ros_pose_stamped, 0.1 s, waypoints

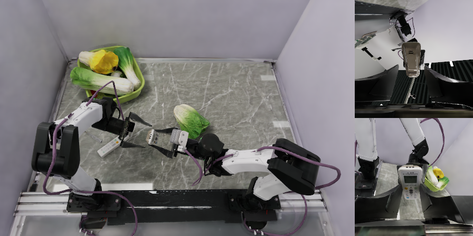R 166 76 240, 21 96 17, 89 -26 37, 49. L 186 109 215, -22 -94 -25, 86 -31 41, 77. Camera -191 19 969, 51 -3 -86, -1 -100 3
right_pose: {position: {x: 0.1659, y: 0.0758, z: 0.2398}, orientation: {x: -0.415, y: -0.492, z: -0.677, w: 0.357}}
right_gripper: {position: 0.0490}
left_pose: {position: {x: 0.1859, y: 0.1094, z: 0.2153}, orientation: {x: 0.711, y: 0.347, z: -0.386, w: 0.474}}
left_gripper: {position: 0.0769}

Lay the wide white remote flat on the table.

right_pose: {position: {x: 0.1658, y: 0.0758, z: 0.2398}, orientation: {x: -0.416, y: -0.492, z: -0.676, w: 0.356}}
right_gripper: {position: 0.0387}
left_pose: {position: {x: 0.1871, y: 0.0933, z: 0.2066}, orientation: {x: 0.697, y: 0.362, z: -0.393, w: 0.478}}
left_gripper: {position: 0.0767}
